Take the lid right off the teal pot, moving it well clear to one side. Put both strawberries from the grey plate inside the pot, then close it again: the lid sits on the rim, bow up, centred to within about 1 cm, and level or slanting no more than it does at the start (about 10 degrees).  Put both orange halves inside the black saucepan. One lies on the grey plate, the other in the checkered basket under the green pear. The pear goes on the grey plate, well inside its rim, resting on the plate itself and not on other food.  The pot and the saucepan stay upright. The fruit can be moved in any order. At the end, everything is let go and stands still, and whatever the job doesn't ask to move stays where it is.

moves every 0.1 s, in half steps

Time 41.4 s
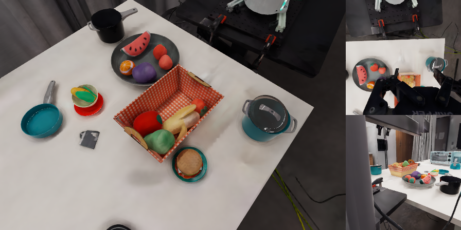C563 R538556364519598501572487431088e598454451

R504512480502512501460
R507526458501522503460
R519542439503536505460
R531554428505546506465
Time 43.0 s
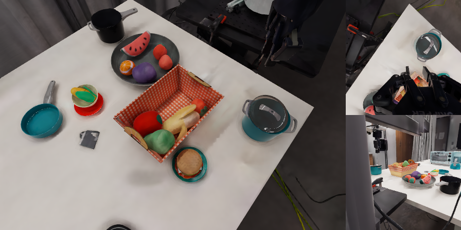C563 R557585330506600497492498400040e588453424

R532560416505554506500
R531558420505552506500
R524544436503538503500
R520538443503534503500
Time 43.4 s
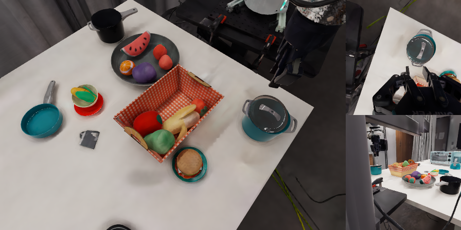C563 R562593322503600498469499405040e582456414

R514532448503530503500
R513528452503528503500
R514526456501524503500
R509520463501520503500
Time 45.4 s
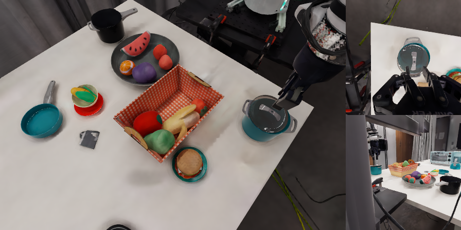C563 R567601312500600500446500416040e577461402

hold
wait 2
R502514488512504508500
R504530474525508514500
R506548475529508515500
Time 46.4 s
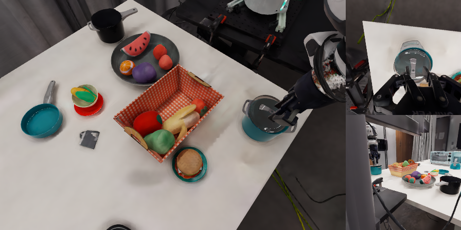C563 R568612309492599513442506419040e575468390

R495516509506502502500
R500500513
R504494514
R504492514
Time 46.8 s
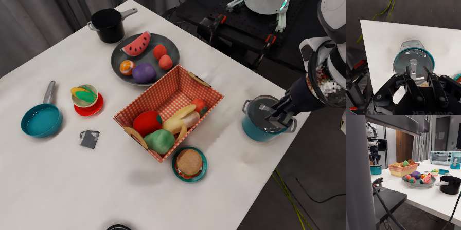C563 R567614310492599515441507419040e575470388

R502492513
R500492513
R500492513
R502492513502500501460
R502492513502500501460
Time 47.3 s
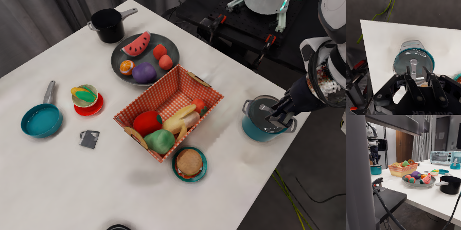C563 R567614310492599515441507419032e575470388

R502492513502500501463
R500492513502500501473
R501492511502500501482
R500492508502500501488
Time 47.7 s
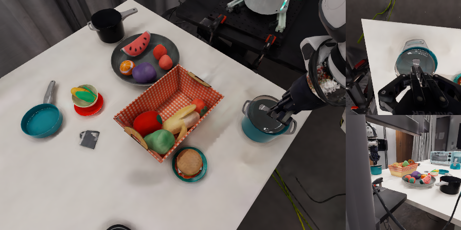C563 R567614311492598515441508419012e575469388

R500494506500500500488
R501496503500500500488
hold
hold
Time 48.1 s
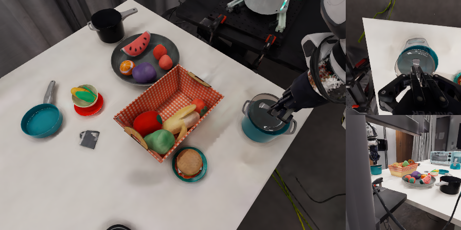C563 R567613311491598516441508419012e576468390

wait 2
R501490503
R503476505
R503456509
R505440512
R505438504
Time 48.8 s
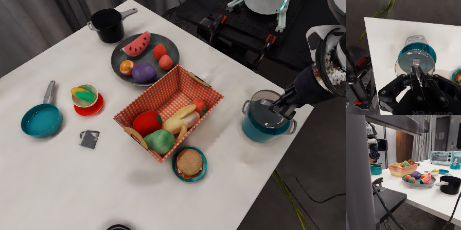C563 R566608312490598516440507420012e577467392

R506442495
R508462494499496496490
R508480496500496494490
R509494497502496494490
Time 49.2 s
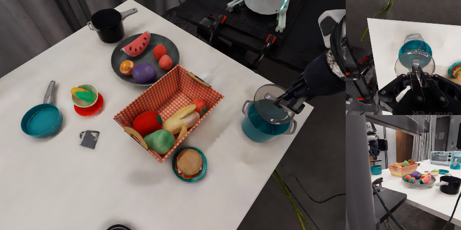C563 R566601311489598515440506420012e578464396

R509502499502496494490
R507502498502496494490
R508502496502496494490
R506502495502496494490
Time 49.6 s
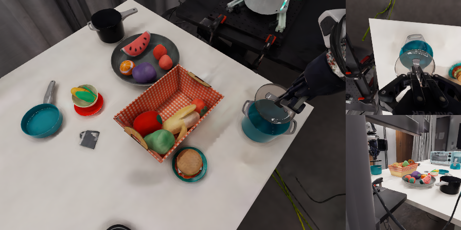C563 R567602312490598516441507420012e578464396

R504502495
R500502494
R497502495
R495502494
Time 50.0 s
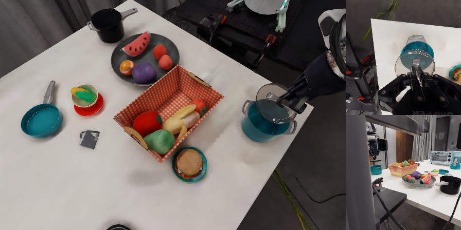C563 R568601312492598516442508419012e578464396

R497502495
R499504496
R501504496
R501504498
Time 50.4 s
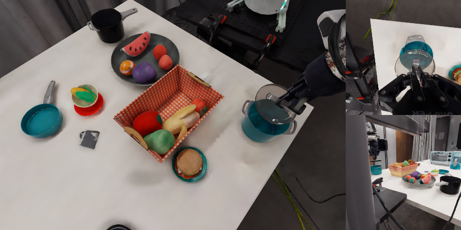C563 R567602311492598516442508419012e578464396

hold
hold
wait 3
R489502515496500499490
R480504530494500498490
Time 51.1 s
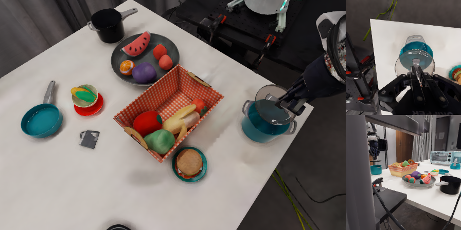C563 R567602311492598516441509419012e577464396

R466508554490498497490
R460510576489496496490
R455508591487496496490
R455502599485496495490
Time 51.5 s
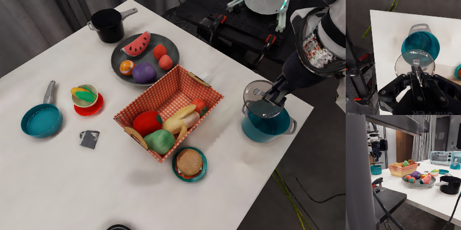C563 R561605319496599514442509419012e576463399

R456500602484496497490
R455498603484496499490
R456498602484496499490
R457500600484496499490
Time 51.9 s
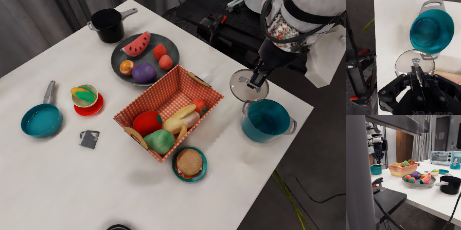C563 R554608331499600508444506418012e576459406

R456510593484496499490
R458520589484496499490
R466540575485496500490
R474558565489498501490
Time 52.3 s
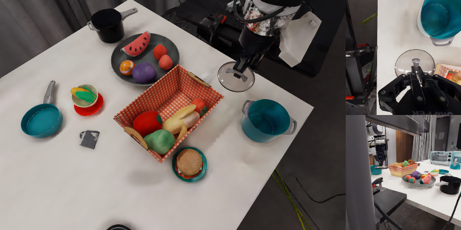C563 R548612343501600503445502417012e575458409

R486574544493498502490
R494582525
R498570512
R500566506
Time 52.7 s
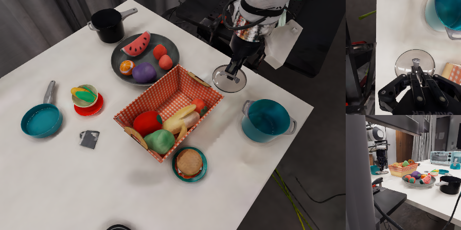C563 R547622347501600501445502416012e570462404

R500556500
R499548496
R500538494
R500532494
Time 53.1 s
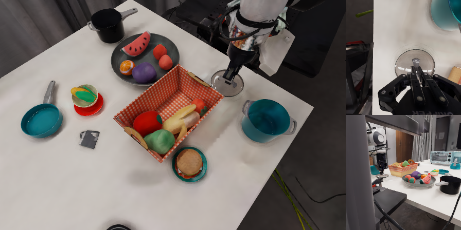C563 R547628348502600501446502416012e566466398

R498526493
R498524493
R498518493
R501512498
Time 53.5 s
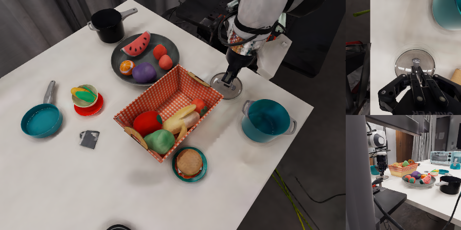C563 R547632347502600502446502416012e565468395

R503506503
R504502508
R507500511
R508500509
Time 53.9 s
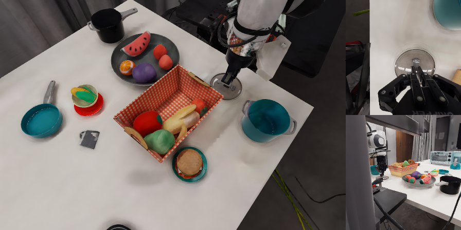C563 R547632348502600502446502416012e565468394

R508498509
R506498508
R506498508
R504498508497502503528
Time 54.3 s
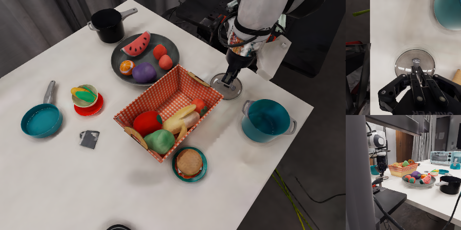C563 R547632348501600502446502416012e565468394

R506498508497502503528
R506498508497502503528
R505498506497502501519
R503496503499500502510
